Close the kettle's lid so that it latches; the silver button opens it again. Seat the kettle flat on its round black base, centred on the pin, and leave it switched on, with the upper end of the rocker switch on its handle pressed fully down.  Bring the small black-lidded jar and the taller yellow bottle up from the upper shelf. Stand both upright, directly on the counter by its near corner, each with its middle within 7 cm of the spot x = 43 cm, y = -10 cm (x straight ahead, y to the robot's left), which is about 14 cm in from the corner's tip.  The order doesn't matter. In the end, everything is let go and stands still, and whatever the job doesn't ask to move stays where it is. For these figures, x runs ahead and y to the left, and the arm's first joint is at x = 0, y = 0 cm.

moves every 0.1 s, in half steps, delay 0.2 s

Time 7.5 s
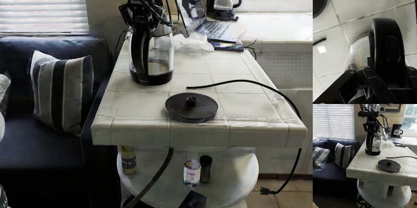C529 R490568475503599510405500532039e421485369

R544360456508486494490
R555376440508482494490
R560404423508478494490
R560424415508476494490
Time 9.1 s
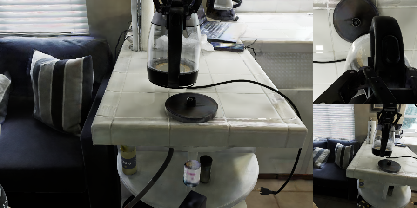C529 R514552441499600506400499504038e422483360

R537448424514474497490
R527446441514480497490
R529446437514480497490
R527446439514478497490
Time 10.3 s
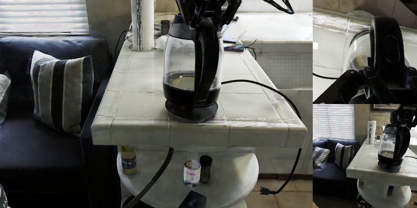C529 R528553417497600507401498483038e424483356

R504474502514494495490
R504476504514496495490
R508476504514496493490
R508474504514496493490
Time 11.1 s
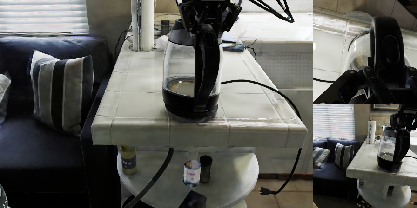C529 R528556416496600506402497482038e424483356

R506472502514494495490
R506472504512494493490
R504470502512496495490
R500470502508498494490
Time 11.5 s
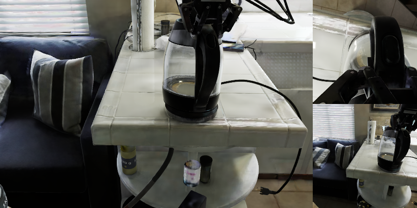C529 R528556416496600508402497481038e424483356

R494474502506498496490
R494482504
R494494504
R498502502
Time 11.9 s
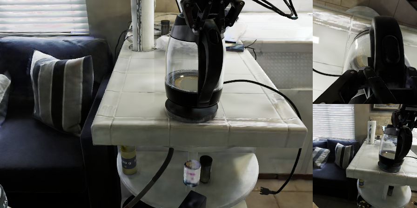C529 R529553416498599512402500480038e423483355

R502508500
R504508500
R506504500
R508502500
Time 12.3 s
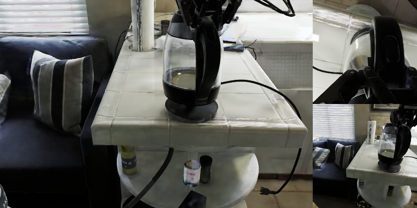C529 R528552416498599512402501479038e422483353

R508500500
R508500500
R506500500
R506498500
R504498500
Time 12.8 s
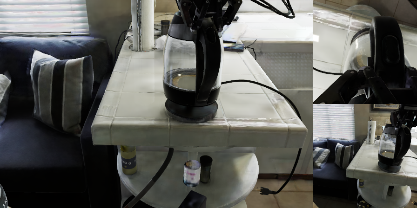C529 R528553416498599512402501479038e422483354

R504496500
R504496500
hold
hold
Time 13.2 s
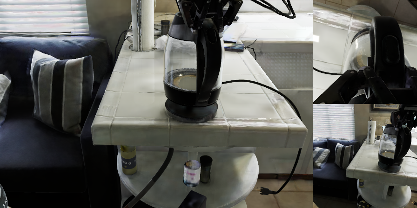C529 R529553416498599512402501480038e422483354

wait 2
R496500498
R498508500
R500516504
R502524504
R502528506
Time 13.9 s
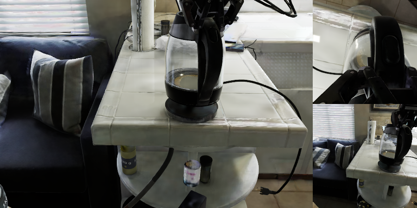C529 R529553416498599512402501480038e423483354

R502532506
R502532506
R500532504
R498530504
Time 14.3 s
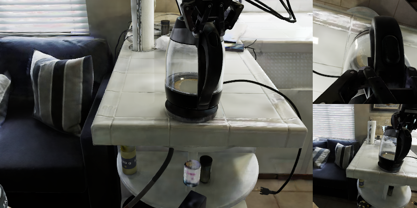C529 R530556417498599510402500480038e424483356

R496528502
R494528502
R494528502
R494526502
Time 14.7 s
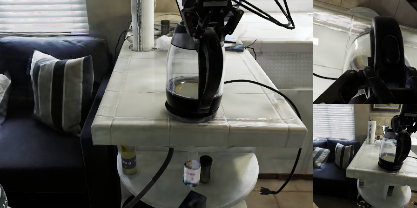C529 R530559417498599510402500480038e424484357

R496520502
R496514502
R496510502
R494510502
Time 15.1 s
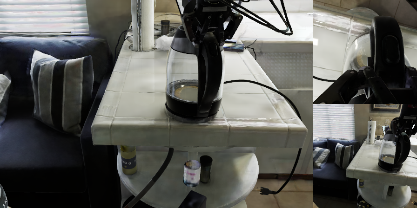C529 R530561417498599510402500480038e424484357

R494510502
R494510502
R492508500
R492508498
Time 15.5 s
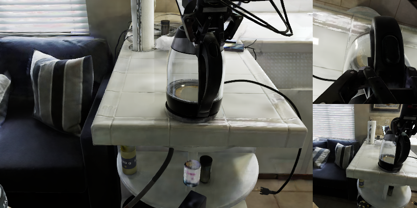C529 R530562417498599511402500480038e424484357

R492506500
R494506500
R494504502
R496504502
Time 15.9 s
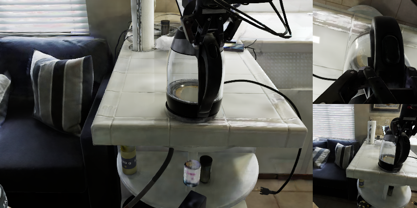C529 R530562417499599512402501480038e424483356

R496504502
R496504502
R496504502
R496504502
R496504502
R496504502
R496504502
R496504500
R496504500
R496504500
R496504498
R498504498
R498504498
R498502498
R498502498500500502522
R500502498500500502522
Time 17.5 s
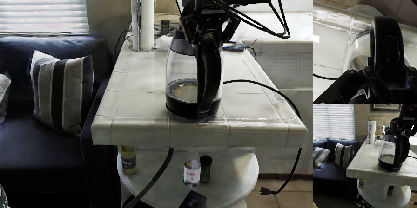C529 R530562418499599512402501480038e423483355

R500502498500500502522
R506500500500502498515
R510498500500502496507
R512498499
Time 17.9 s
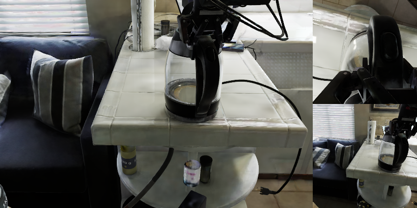C529 R528563417497599512402499479056e423483355

R512498497
R512498497
R512498497
R510500496
R508500494
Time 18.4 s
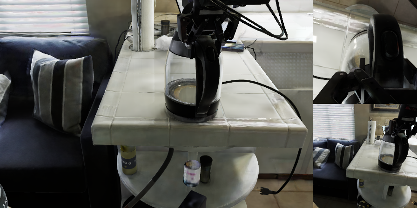C529 R528563418497599512402500479060e423483355

R504502494
R505476484504502502500
R505452474510502502500
R504412464518500505493
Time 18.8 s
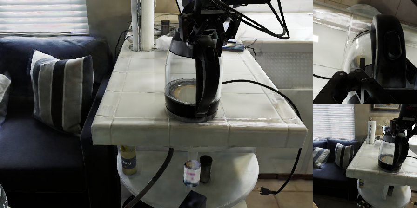C529 R529562418498599513402501480060e423483355

R496380458526498507493
R487358481532496509460
R482348505534496510465
R474382543526494509460
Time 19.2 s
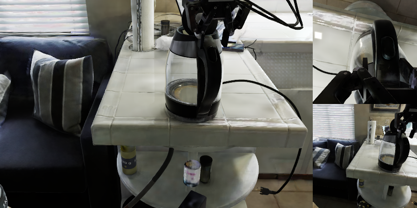C529 R532552413498598520402502483051e422483353

R471418573518492507463
R475458575510492506472
R472484589504494506477
R474496595502496508486
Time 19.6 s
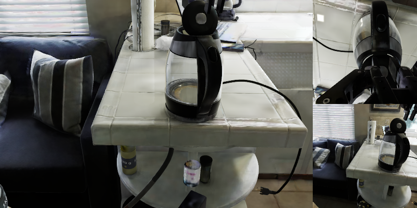C529 R531534416497594533402503483018e421483351

R478500579500498506495
R481512575
R483524575
R485540575
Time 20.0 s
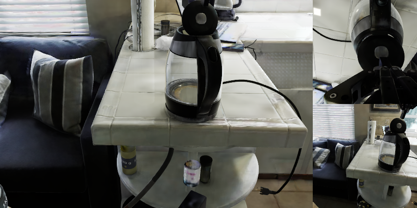C529 R527533427495594533402502481000e422483354

R483554575
R483562561
R484562545
R485550527
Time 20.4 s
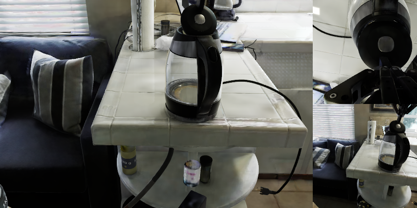C529 R526538437495595532402502481000e424484357

R487538515
R486528509506500504500
R486524507506500502500
R486526505
